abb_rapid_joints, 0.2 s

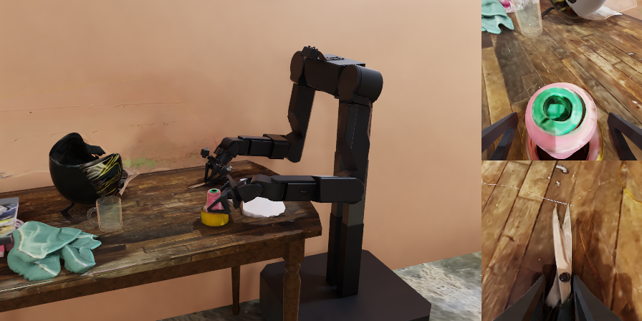R joints -9 3 9 -94 -5 6 63, 462 -134 14, 61 17 -78, 27 -96 0, 30. L joints 16 -16 -6 82 21 -26 -34, 535 183 68, 78 -44 -44, -49 -87 1, 98. Camera 983 1690 794, -32 -88 -34, -94 34 0
T_ROB_R: MoveAbsJ [-8.8,2.9,8.8,-93.8,-5.5,6.3,62.9], vmax, fine, tool0;
T_ROB_R: g_MoveTo 29.5;
T_ROB_L: MoveAbsJ [16.3,-16.1,-5.7,82.0,21.1,-26.3,-34.2], vmax, fine, tool0;
T_ROB_L: g_MoveTo 98.3;

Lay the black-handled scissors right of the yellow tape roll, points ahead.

T_ROB_R: MoveAbsJ [-8.7,3.1,8.8,-92.7,-5.9,6.7,62.7], vmax, fine, tool0;
T_ROB_R: g_MoveTo 0.0;
T_ROB_L: MoveAbsJ [16.2,-15.8,-5.7,82.1,21.3,-26.2,-34.3], vmax, fine, tool0;
T_ROB_L: g_MoveTo 100.0;
